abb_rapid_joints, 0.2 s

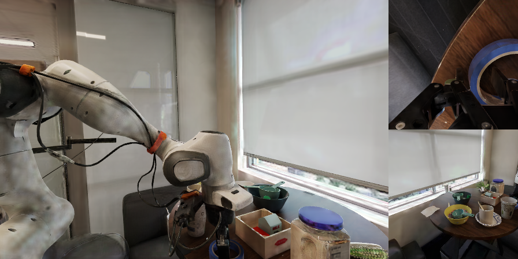R joints -24 -12 6 -141 -1 133 16, 446 -152 22, 6 -4 -100, 54 84 0, 42. Camera 169 -554 402, 44 90 -6, 90 -44 -2
MoveAbsJ [-24.4,-11.9,6.1,-141.3,-0.9,133.2,16.1], vmax, fine, tool0;
g_MoveTo 41.9;

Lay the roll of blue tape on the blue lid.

MoveAbsJ [-24.5,-11.1,5.8,-140.6,-1.1,133.1,16.6], vmax, fine, tool0;
g_MoveTo 41.5;
